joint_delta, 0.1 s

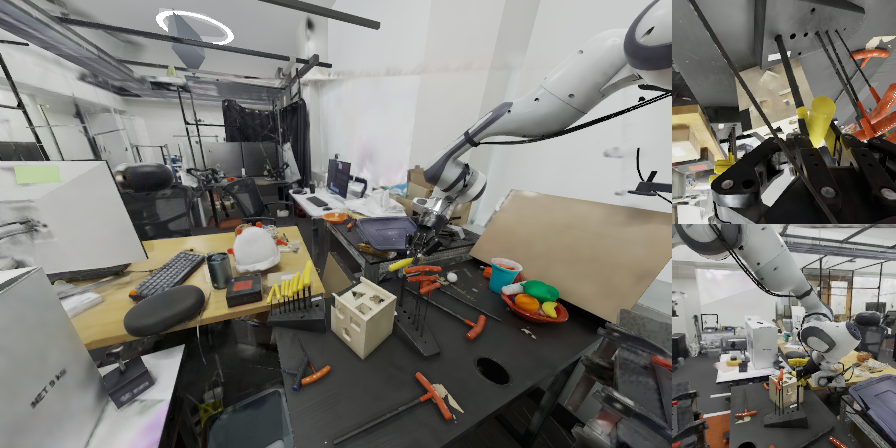R joints -28 50 11 -93 36 120 -117, 619 -50 216, -2 68 -73, -95 22 23, 20. Camera 324 529 564, 71 -61 -35, -65 -76 1

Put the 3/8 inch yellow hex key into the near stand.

R503528497533493489509481
